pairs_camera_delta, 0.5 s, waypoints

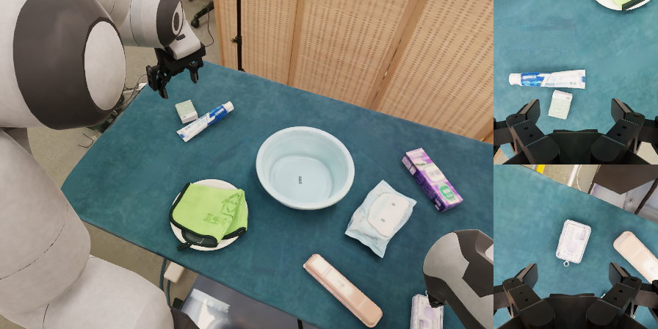R 399 261 625, 2 54 84, -100 -1 3, 85. L -177 -203 872, -1 54 84, -77 53 -35, 85. Camera 823, 0 -55 -83

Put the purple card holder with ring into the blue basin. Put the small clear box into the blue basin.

R: position x=+2 y=+34 z=+42 rotation rx=-0.6 ry=+9.3 rz=+15.6 | L: position x=-22 y=-23 z=+124 rotation rx=-0.7 ry=+7.5 rz=+10.6
